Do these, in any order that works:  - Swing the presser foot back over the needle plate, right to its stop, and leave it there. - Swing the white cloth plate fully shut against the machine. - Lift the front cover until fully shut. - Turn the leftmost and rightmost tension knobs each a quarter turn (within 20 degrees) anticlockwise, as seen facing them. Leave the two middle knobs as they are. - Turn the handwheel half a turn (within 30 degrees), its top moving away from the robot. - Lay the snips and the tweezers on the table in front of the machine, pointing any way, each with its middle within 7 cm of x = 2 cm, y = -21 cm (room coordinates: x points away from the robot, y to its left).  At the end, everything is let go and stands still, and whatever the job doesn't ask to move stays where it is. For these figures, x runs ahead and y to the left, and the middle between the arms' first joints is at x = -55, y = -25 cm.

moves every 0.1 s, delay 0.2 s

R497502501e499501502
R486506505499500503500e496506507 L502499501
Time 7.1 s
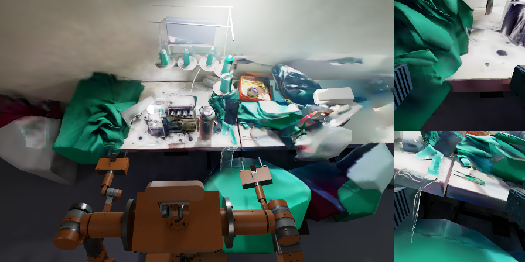C560 R585815379498536593596473513089e607797234 L390818393498539592600504500088e389809249

R472513509498499506500e492511514 L502499501
R458518512497498508500e489515521
R447521514496498510500e486517527
R436521517497498511500e484519533
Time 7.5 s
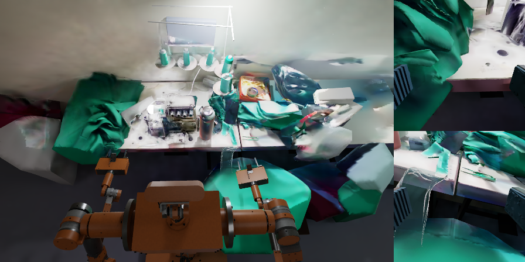C560 R577820380495539592597479514089e605799237 L390818393498539592600504501088e389809249

R428519518497497510500e482520538
R422515518497496509500e481519543
R420509518499496508500e480518547
R420503517501496506500e480515549
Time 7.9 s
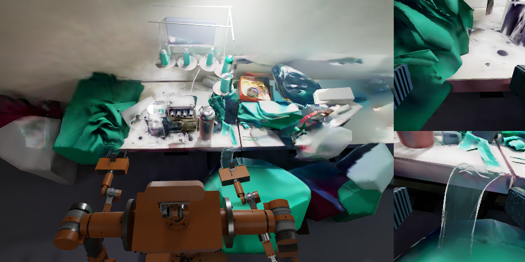C560 R555830385487544589598493517089e599806248 L390818393498539592600504501088e389809249

R423498516502496505500e480512551
R428492515504496504500e481509551
R435486514506496502500e482506550
R442483512508497501500e484503548
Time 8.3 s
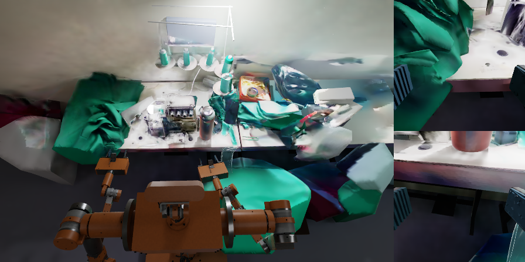C560 R519834391479543588597503522089e590812270 L390818393498539592600504500088e389809249

R450480511509497501500e485500544
R458480510509497501500e487498538
R467481508509498501500e489498531
R476484505507498501500e492497523
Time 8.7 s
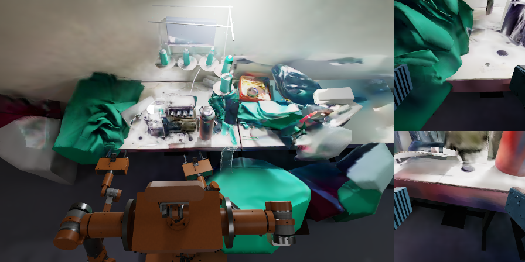C560 R497828394475534591596502526089e584814287 L390818393498539592600504500088e389809249

R485490503504499500500e495498514
R493494502e497499507
R497496501
R498497501
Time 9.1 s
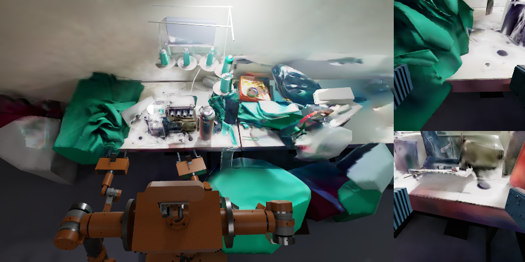C560 R490824396473527593596501528089e581813295 L390818393498539592600504500088e389809249

R498498501
R498498501
R498497501
R499498501
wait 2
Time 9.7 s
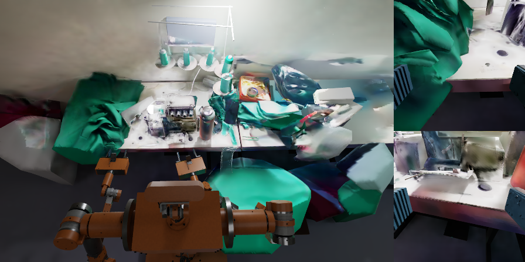C560 R489824396473526593596501528089e581813296 L390818393498539592600504500088e389809249

hold
R499503504501500501460
R498505508502500501460
R495512516503500501460
R492516524504499501460e485499502
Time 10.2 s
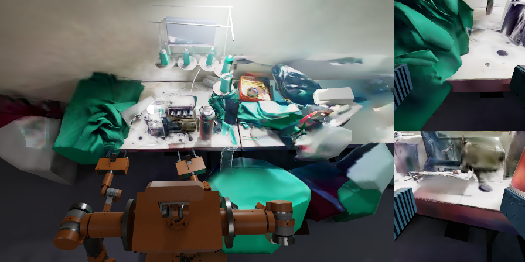C560 R489824397473525593596501528073e580813296 L390818393498539592600504500088e389809249

R491514528504499501460e481498505
R492512529502501501463
R491502527501501500476
R491494526501500500488
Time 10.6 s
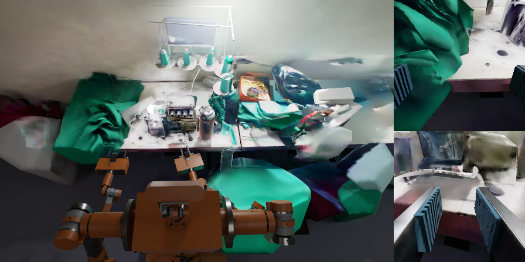C560 R486829406472520594596501528030e576812298 L390818393498539592600504500088e389809249

R494484522
R497477519
R498475521
R498478524
